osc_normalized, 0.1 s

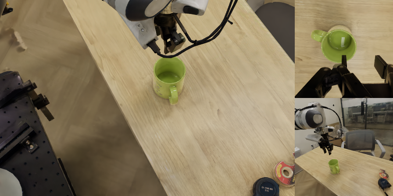R 515 146 179, 0 0 -100, -5 100 0, 52. Camera 237 -289 980, 20 36 -91, 88 -48 0

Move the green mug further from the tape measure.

done
